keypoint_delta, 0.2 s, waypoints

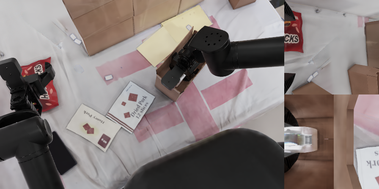R 150 930 311, -1 100 1, -77 -1 63, 44. L -373 802 291, -25 60 76, 95 1 30, 94. Camera 976, 0 97 24, 100 0 0

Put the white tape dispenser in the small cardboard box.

R499501496511500489491501505
